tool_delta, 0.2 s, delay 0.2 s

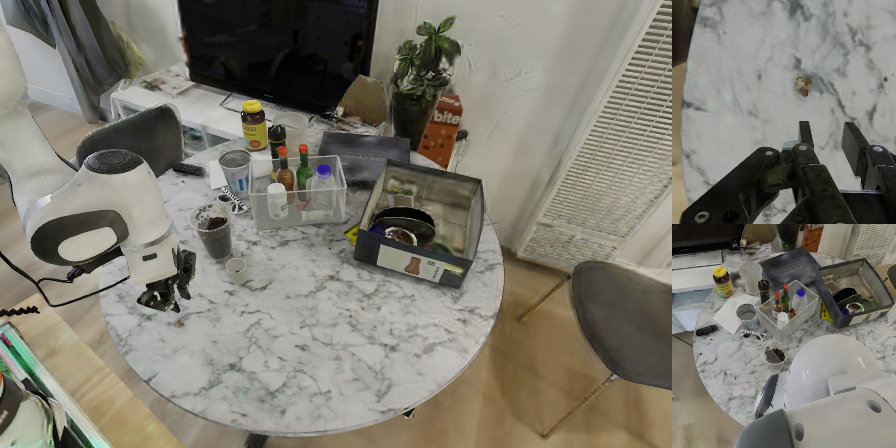R -301 649 431, -1 100 0, 37 0 93, 29. Camera 735, 2 70 71, 100 -3 0

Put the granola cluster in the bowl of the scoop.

R498493519499498498499
